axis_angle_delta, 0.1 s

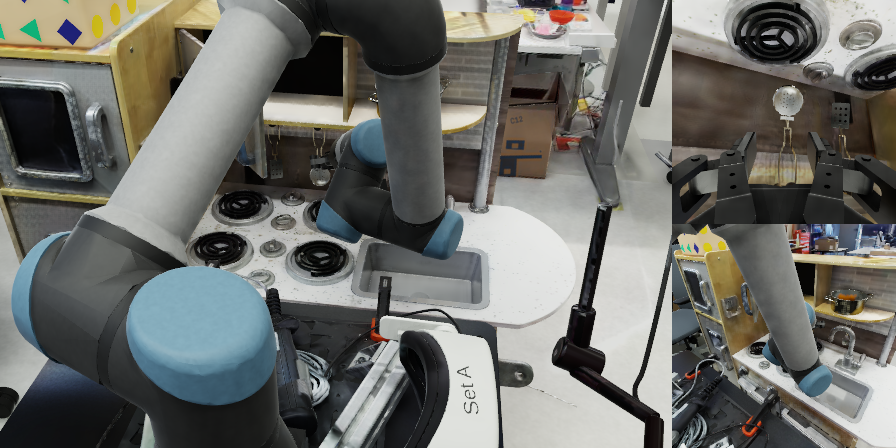R 733 19 162, 75 36 -56, -44 90 -1, 42. Camera -378 -181 786, 81 15 -56, 18 -98 0

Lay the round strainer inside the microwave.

position: 1.7 1.1 -0.7; rotation: 0.41 -0.80 -0.43 5.8; gripper: 4.2
